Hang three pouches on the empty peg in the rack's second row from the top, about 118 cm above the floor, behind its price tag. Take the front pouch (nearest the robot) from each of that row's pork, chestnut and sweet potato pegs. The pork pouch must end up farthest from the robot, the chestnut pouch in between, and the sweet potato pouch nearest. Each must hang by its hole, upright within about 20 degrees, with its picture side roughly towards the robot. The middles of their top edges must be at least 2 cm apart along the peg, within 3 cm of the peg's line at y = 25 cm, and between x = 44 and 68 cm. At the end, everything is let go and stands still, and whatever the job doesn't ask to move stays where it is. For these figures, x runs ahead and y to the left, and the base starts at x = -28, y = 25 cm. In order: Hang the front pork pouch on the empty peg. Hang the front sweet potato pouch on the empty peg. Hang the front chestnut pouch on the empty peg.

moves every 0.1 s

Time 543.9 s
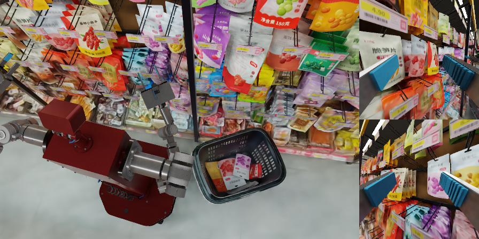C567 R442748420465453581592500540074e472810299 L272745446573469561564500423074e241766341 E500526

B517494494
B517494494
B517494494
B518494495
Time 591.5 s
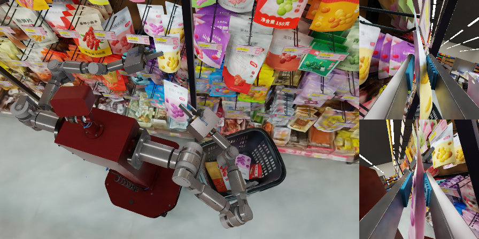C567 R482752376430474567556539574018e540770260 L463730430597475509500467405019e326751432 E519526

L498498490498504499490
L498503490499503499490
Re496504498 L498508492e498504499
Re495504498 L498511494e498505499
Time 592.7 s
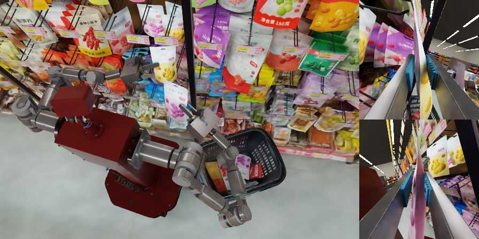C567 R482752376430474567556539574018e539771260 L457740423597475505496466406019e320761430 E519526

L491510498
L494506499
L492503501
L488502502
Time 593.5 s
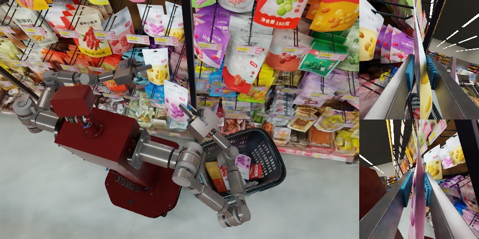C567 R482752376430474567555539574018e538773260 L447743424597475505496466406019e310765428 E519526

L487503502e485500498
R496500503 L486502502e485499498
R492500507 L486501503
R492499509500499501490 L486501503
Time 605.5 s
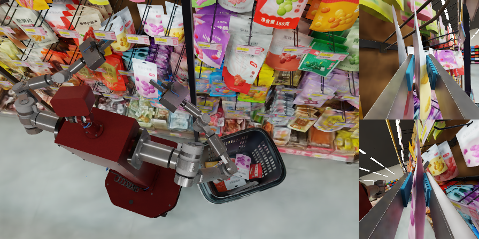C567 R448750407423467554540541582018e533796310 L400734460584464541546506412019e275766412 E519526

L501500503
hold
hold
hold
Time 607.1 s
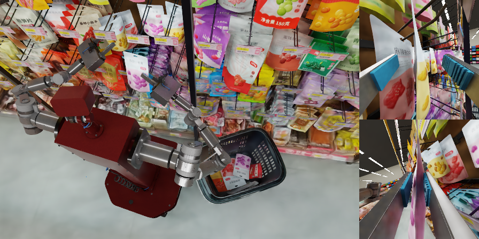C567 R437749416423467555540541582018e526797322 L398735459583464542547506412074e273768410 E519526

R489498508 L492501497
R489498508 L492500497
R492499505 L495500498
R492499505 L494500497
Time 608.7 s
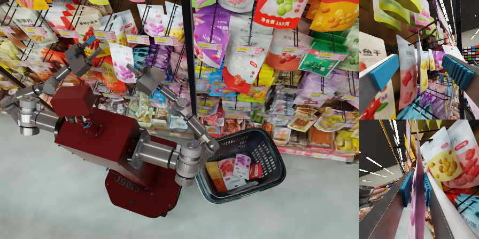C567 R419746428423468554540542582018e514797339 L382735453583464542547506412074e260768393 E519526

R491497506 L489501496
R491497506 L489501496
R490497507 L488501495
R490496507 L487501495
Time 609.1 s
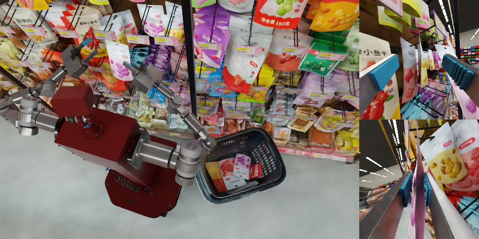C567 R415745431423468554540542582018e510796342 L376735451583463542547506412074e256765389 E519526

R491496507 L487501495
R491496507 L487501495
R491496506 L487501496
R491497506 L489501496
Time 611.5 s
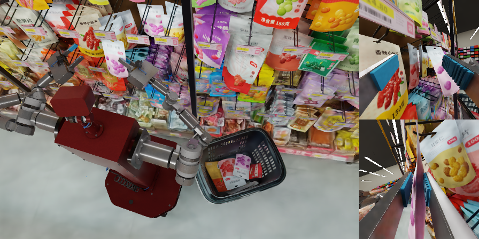C567 R411743435423468554540542582018e506794347 L360736444583463542547506412074e247748376 E519526

L498499500
hold
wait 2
R496496502
R493492503
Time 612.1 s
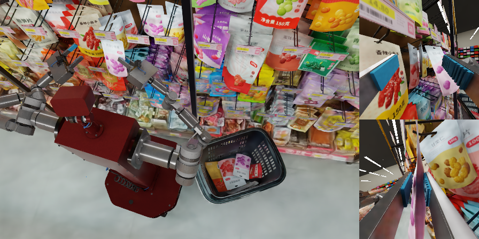C567 R410742436423468555541541582018e506793348 L360736444583463542547506412074e247747376 E519526

R494490503
R495489503
R497488499
R498487495
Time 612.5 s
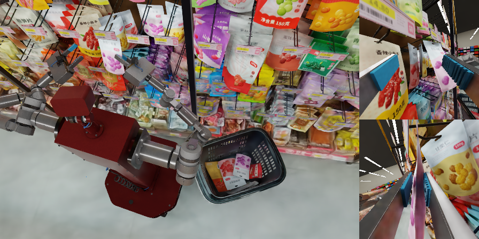C567 R407737436423468554540541582018e506791351 L360736444583463542547506412074e247747376 E519526

R499492497
R501493501
R501489501
R501487502
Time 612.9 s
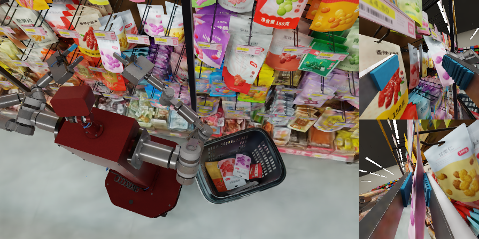C567 R407733436422468554540541582018e507788354 L360736444583463542547506412074e247747376 E519526

R500488504
R500493502
hold
hold
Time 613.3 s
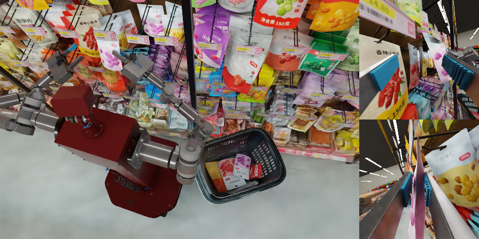C567 R407730436422468554540541582018e508786355 L360736444583463542547506412074e247747376 E519526

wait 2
R501501503
R501502505
R501503505
R500501502
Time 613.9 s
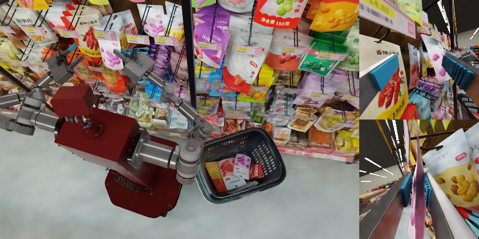C567 R408731438423468554540541582018e508786356 L360736444583463542547506412074e247747376 E519526

R500501502
R501502503
R501502503
R501503503
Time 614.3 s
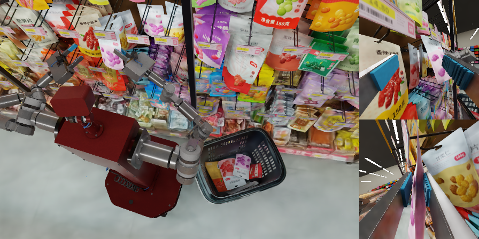C567 R408732439422468554540541582018e507786356 L360736444583463542547506412074e247747376 E519526

R500502502
R500501502
R500502503501500500490
R501503503502501500490
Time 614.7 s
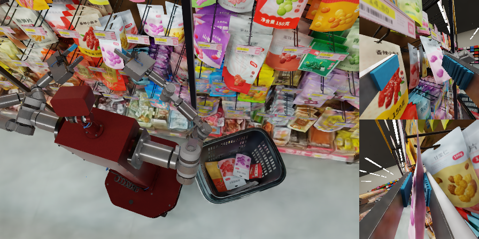C567 R408733440423467554540540582018e506787355 L360736444583463542547506412074e247747376 E519526

R501503503
R500502503501501499490
R500502503
R500503503501501499490
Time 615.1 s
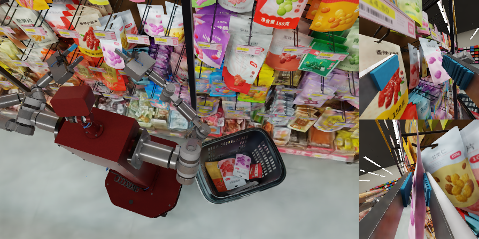C567 R409734442423467555542539582018e504787355 L360736444583463542547506412074e247747376 E519526

R500502502
hold
hold
hold
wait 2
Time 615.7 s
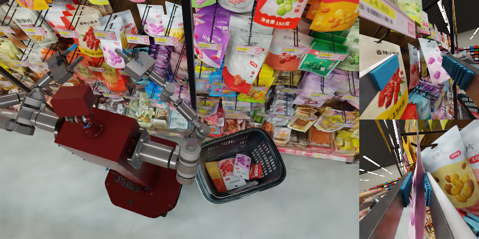C567 R409734442423467555542538582018e504788355 L360736444583463542547506412074e247747376 E519526

R501503504505502499490
R502505508508503498490
R501505507507502498490
R500503505506501499490
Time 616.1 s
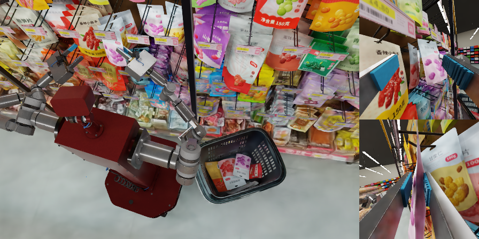C567 R409736445424463554546528584018e499790354 L360736444583463542547506412074e247747376 E519526

R500503506505501499490
R501502506504502499490
R501501506504502499490
R500501505504502499490
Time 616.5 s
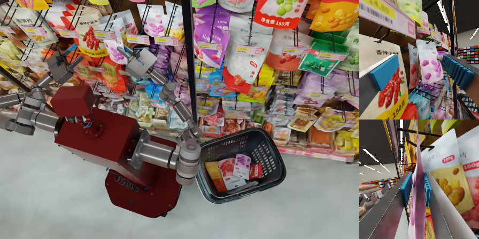C567 R410737448425461554549521584018e495791353 L360736444583463542547506412074e247747376 E519526

R500501504504502499490
R501501504504502499490
R501500503
R500500503502501500490
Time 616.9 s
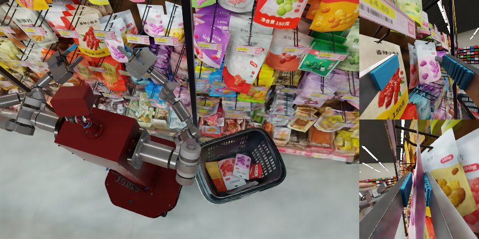C567 R410737449426459553552516584018e492791353 L360736444583463542547506412074e247747376 E519526

R500500504503501499490
R500500504503501499490e501497503
R501500504503502499490
R501500504502501500490
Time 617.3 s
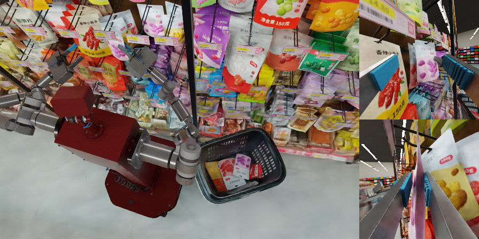C567 R410738451427458553554512584018e491791354 L360736444583463542547506412074e247747376 E519526

R500500504502501500490
R500500504503502499490
R501500503503502499490
R501500504503501500490
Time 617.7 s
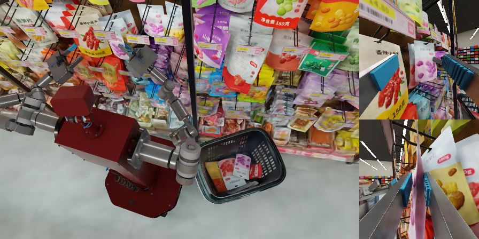C567 R410738453427457553556508583018e489790355 L360736444583463542547506412074e247747376 E519526

R500500503
Re506498502
Re507498501
hold
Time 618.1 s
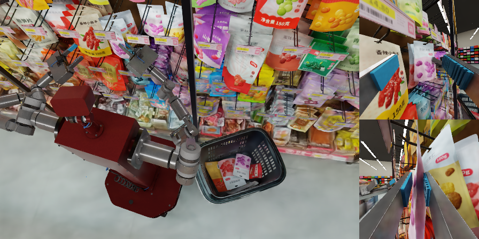C567 R411738454428456553556507582018e490790355 L360736444583463542547506412074e247747376 E519526

hold
hold
hold
hold
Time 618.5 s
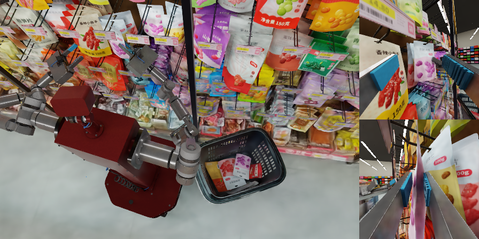C567 R411738454428456553556507582018e490790355 L360736444583463542547506412074e247747376 E519526

R501500499500500499532
R503500497500500499532
R507500494500503500512
R510500492500506500500
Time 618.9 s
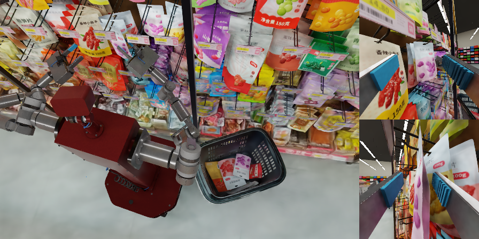C567 R412737451429456555558507581048e491791353 L360736444583463542547506412074e247747376 E519526

R511502492500507500500
R509502493500505500500
R507501492500505500500
R507500490500506500500
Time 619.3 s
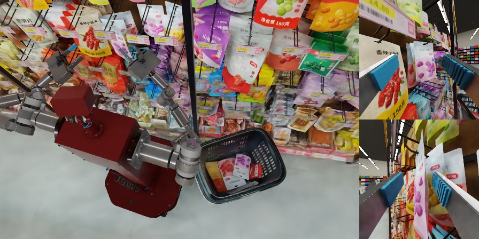C567 R416737448434455561565506576048e491796347 L360736444583463542547506412074e247747376 E519526

R507501489499506500500
R507501489499506500500
R506501490500505500500
R504501494
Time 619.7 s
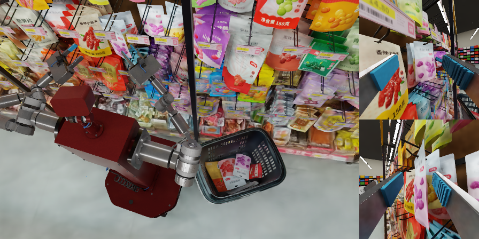C567 R418738444439456566571507570048e489801341 L360736444583463542547506412074e247747376 E519526

R502501494500502500500
R501500492
R500501492499502500500
R500500492
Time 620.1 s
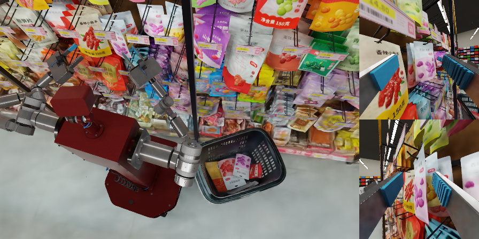C567 R420737441442456568573507568048e489802338 L360736444583463542547506412074e247747376 E519526

R501500493500502500500
R501500494
R500501494500501500500
R500500495
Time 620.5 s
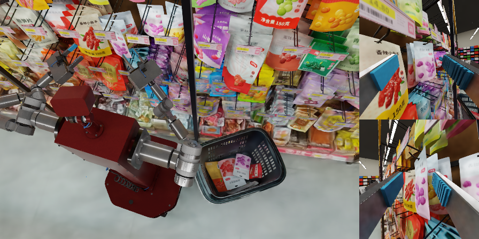C567 R420738439443456569575507566048e488804335 L360736444583463542547506412074e247747376 E519526

R500500496500502500500
R500500495
R500500495
R500500496500501500500
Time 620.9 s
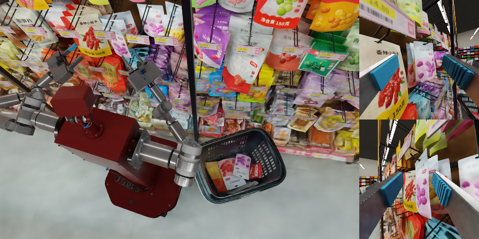C567 R420737437445455570576507565048e487805333 L360736444583463542547506412074e247747376 E519526

R500500496
R501501496
R500501495500501500500
R500500495500502500500
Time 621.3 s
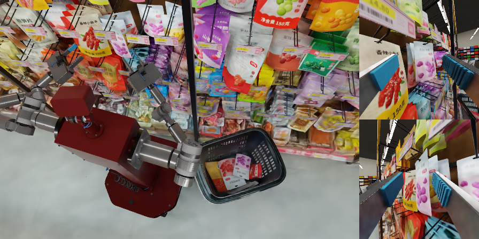C567 R420738435446455571577507563048e486805331 L360736444583463542547506412074e247747376 E519526

R501501496
R500500496
R500500498
hold
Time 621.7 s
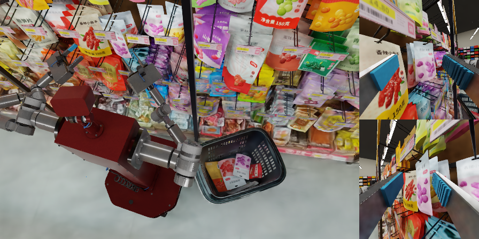C567 R420737434446455572578507563048e485806329 L360736444583463542547506412074e247747376 E519526

hold
hold
hold
hold
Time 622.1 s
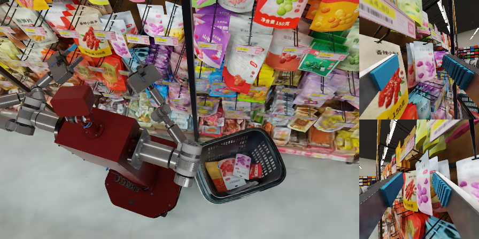C567 R420737434446455571578507563048e485806329 L360736444583463542547506412074e247747376 E519526

hold
hold
hold
hold
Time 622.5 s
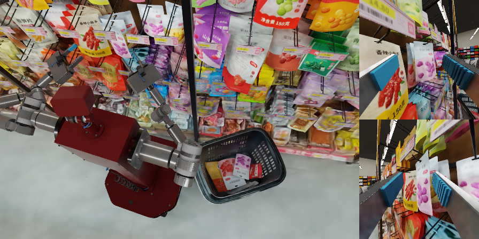C567 R420737434446455571578507563048e485806329 L360736444583463542547506412074e247747376 E519526

hold
hold
hold
hold
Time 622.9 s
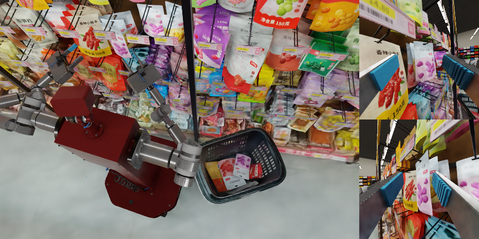C567 R420737434446455571578507563048e485806329 L360736444583463542547506412074e247747376 E519526

done
